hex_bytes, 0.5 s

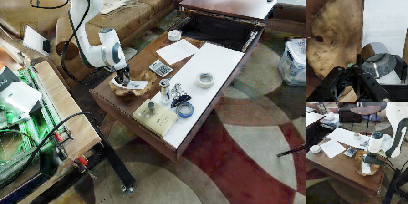R -258 689 715, 1 100 1, 38 -1 92, 53. Camera 746, -9 79 61, 99 12 0

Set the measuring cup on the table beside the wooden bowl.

8048077C17F98067FDD9C
